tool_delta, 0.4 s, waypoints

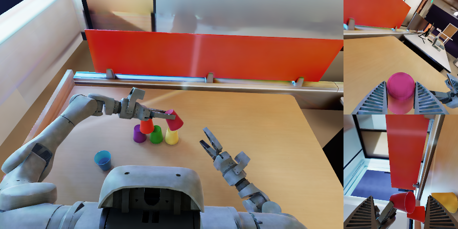R 170 770 575, -54 -11 84, 2 99 15, 106. L 12 741 674, 89 40 20, 39 -49 -78, 57. Camera 959, 2 74 68, 100 -3 0

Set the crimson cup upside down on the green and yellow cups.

R500501500499500500502 L512488481509473541494
